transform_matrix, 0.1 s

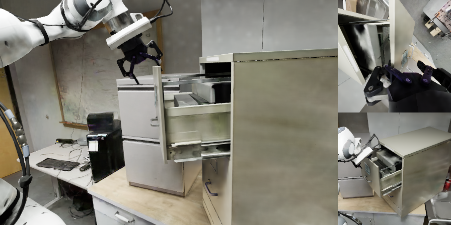R 422 -90 707, 40 -22 -89, -57 70 -43, 88. Camera -168 -555 750, 81 54 -23, 54 -84 -6
matrix: -0.718 -0.570 0.401 0.422 -0.679 0.701 -0.218 -0.090 -0.157 -0.429 -0.890 0.707; gripper: 0.088

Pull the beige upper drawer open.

matrix: -0.716 -0.574 0.397 0.376 -0.680 0.703 -0.209 -0.039 -0.159 -0.420 -0.894 0.706
